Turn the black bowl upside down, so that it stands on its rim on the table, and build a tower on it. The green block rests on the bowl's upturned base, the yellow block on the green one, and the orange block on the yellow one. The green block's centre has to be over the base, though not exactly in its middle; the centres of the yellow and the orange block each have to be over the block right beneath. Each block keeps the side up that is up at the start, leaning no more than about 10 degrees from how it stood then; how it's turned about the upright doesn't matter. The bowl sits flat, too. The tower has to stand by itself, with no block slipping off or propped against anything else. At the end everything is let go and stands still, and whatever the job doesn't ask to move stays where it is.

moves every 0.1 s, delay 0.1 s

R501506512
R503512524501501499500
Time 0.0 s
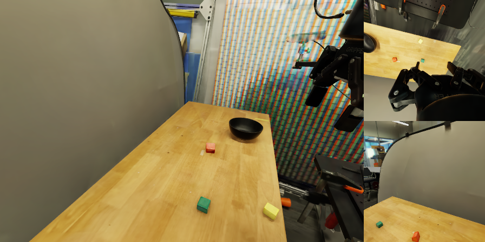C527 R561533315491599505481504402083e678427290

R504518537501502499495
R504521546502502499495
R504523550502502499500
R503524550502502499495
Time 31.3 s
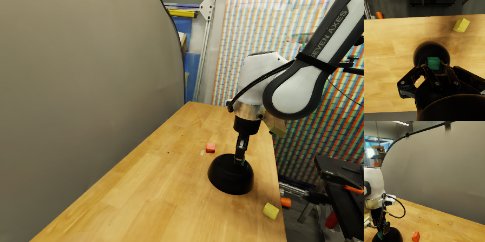C527 R554598367502600500456501410034e611442327

R493506503
R496504501
R498501500
hold
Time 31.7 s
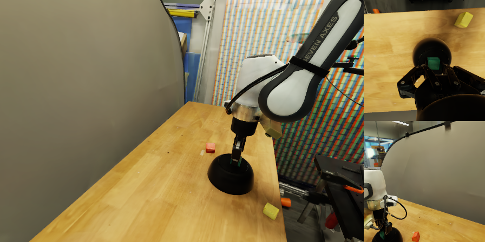C527 R552600368501600500455500410034e610443328

hold
hold
hold
R501500499500500500522
R501500499500500500522
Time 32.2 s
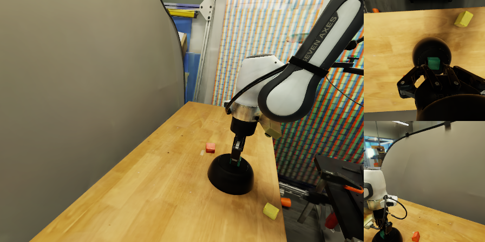C527 R552600368501600500456500410034e610443328

R501500499500500500522
R501500499500500500516
R501499500500500500507
hold
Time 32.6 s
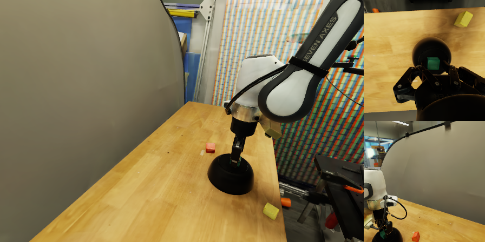C527 R552600368501600500456500410056e610443328

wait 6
R501486500
R501474499
R506467488500494500500
R514464476500488499500
R521474466499481498500
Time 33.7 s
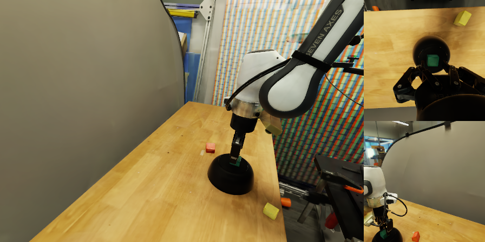C527 R551595367499600501459500409056e613441326

R524483461500476497500
R525492463500473497500
R523498467501471498500
R519500471501471499500
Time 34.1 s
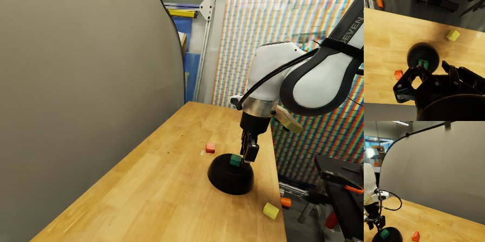C527 R557593356500600499482499402056e617436323

R517502474501470500500
R516502477501470500500
R515502478502470500500
R515503479502471500500
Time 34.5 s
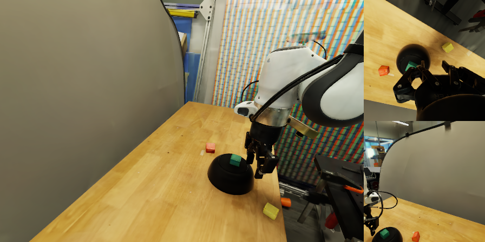C527 R561595348500600499512499401056e618435322

R514504478502471500500
R514505477501471500505
R514506477501471500505
R514508477501471500500
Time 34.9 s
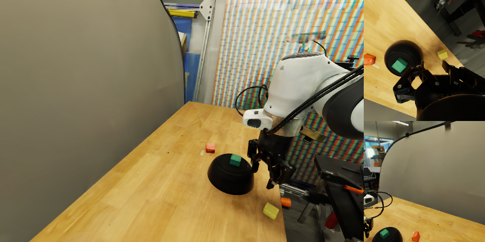C527 R564598341501600500539499408061e618435322

R513510478501473501500
R510510481501479501500
R507511484501484500500
R505512487501488500500
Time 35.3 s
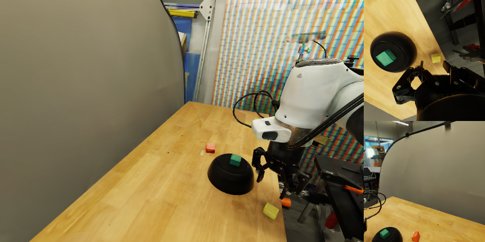C527 R568600334500600500559500419061e617436321

R503512491501490500500
R503512494501492500500
R503512496501493500500
R503511496501494500500
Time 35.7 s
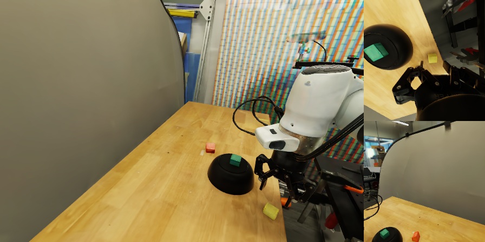C527 R569603331500600500564500424061e615437321

R503511496501494500500
R502510496501495500500
R501508497501496499500
R501505499501497499500
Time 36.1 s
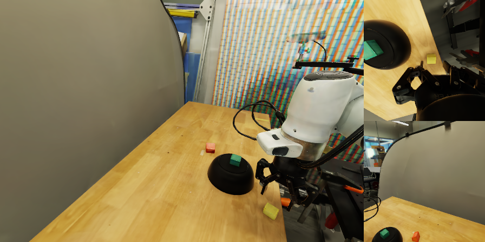C527 R570605330500600500567500426061e613438321

R500503501501497500500
R499502502
R499502502
R499502502
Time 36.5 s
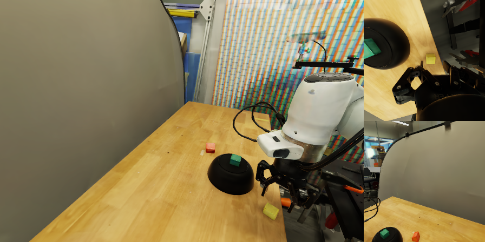C527 R570605330500600500568500427061e612439321

R499502501
R499502501
R498502500
R498501500
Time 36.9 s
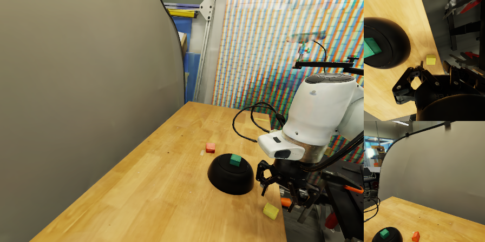C527 R570606330500600500570500428061e612439321

R498501500
R498500500
hold
hold
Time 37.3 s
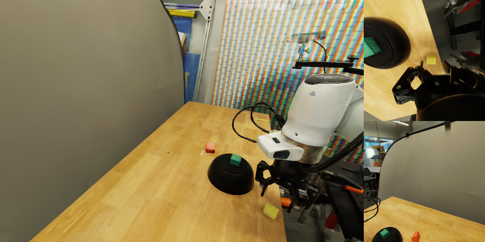C527 R570606330500600500569500428061e611440321

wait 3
R500511500
R499522501
R498529501
R498532501
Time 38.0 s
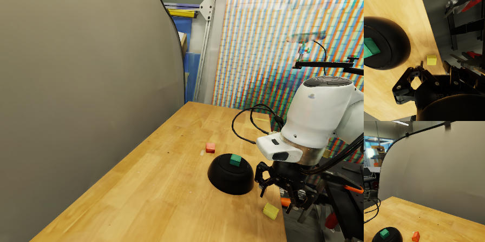C527 R570609330500600501569501428061e608442321

R498525501
R498517501
R497509501
R497504501
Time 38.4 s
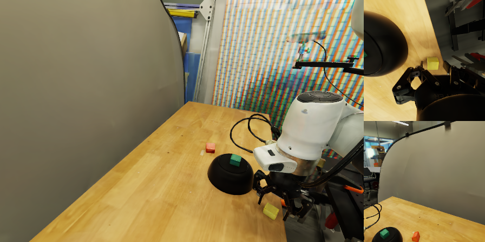C527 R570615330501600500569500428061e602447322

R498501501
hold
R499500501500501500460
R499500500500501500460
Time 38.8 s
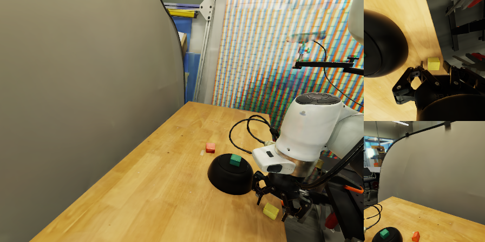C527 R570616330500600500569500428058e601448322

R499500500500501500460
R500500500500501500460
R500500500500500500460
R500500500500500500466
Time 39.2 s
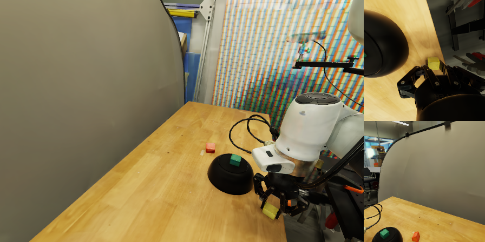C527 R569616330500600500569500427034e602448322

R500500500500500500466
R500500500500500500466
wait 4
R500488500
R500476500
R499458503
R500442505
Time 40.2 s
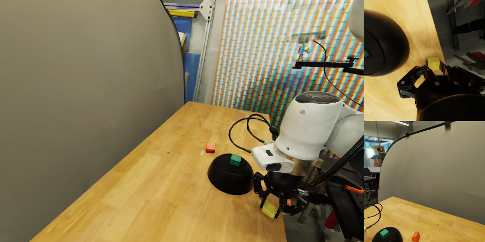C527 R567612330499600500568501427034e606444322

R504448505
R509460506
R513476503
R514487499
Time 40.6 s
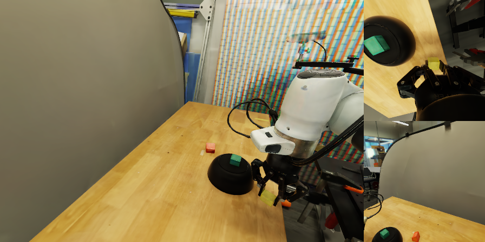C527 R567603332499600500568501426034e614438322

R509492499
R503495501
R499496502
R497498502
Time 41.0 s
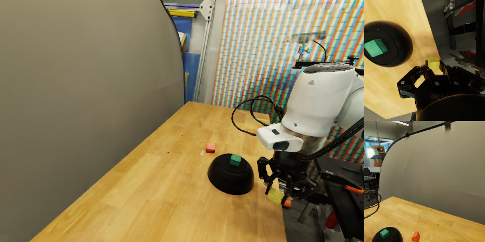C527 R569601331501600500569500427034e617436321

R497500501
R498501500
R498502500
R498502500
R498502500
R498502500
R498502500
R498502500
R498502500
R498502500
R499502500
R499502500
R500502500
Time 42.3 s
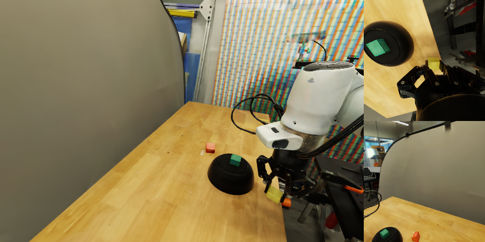C527 R569600332500600500569500427034e617436321

hold
hold
hold
hold
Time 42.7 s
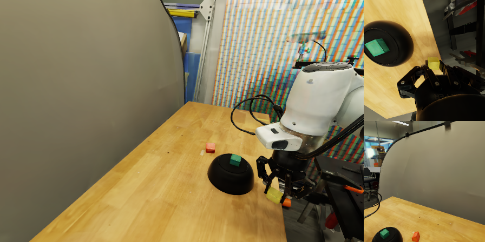C527 R569601331500600500569500427034e617436321

hold
R496490507
R493481514
R489474525
R486469535
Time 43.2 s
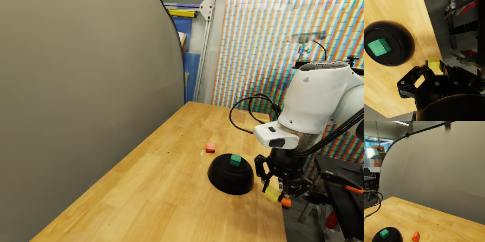C527 R567599334500600500568500427034e619435322

R488469536
R487471538
R486474538
R486477537
